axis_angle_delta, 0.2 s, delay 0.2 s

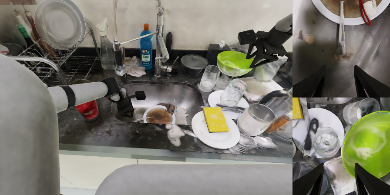R 542 -335 226, 22 13 -97, 97 -6 22, 45. L 518 150 -60, 10 -24 -97, -95 -31 -2, 41. Base. Camera 62 60 529, 69 1 -72, 0 -100 -1

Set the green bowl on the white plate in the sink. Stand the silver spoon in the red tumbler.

right position: 0.4 -0.2 -0.5; rotation: -0.99 0.09 -0.08 0.6; gripper: 3.1
left position: 0.3 0.1 -2.0; rotation: 0.54 0.27 0.79 0.7; gripper: 4.0
base: 0.0 0.0 0.0
